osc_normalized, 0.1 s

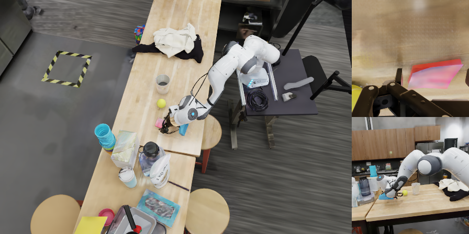R 673 433 9, 53 -22 -82, 38 92 0, 88. Camera 629 1153 1527, -3 -45 -89, -100 3 2

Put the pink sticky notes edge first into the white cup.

[0.000, 0.000, 0.000, 0.000, 0.000, 0.000, -0.07]
